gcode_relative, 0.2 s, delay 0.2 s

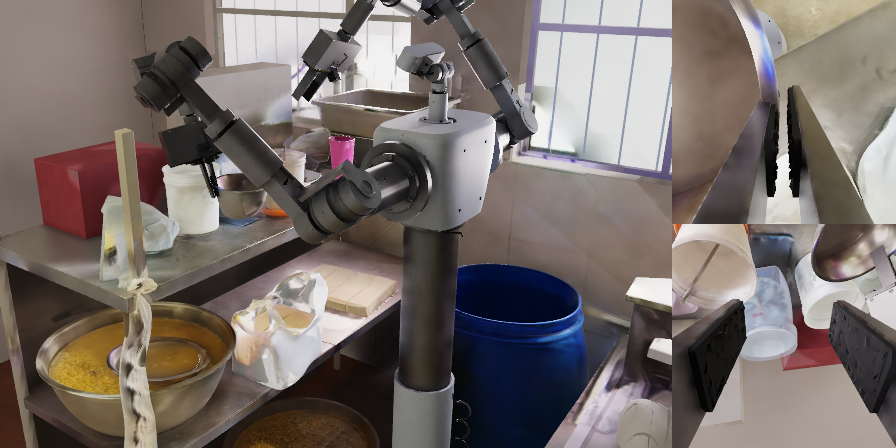R 342 68 805, 53 24 -81, -15 97 19, 46. L 427 311 596, -28 -6 -96, 42 89 -18, 4. Camera -756 1446 1102, 55 -76 -34, -81 -59 0

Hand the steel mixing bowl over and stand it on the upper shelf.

T1 G91 G1 X0.0 Y0.0 Z0.0 A0.0 B0.0 C0.0 S45.2
T2 G91 G1 X-2.5 Y2.1 Z-2.3 A0.0 B0.0 C0.0 S0.0
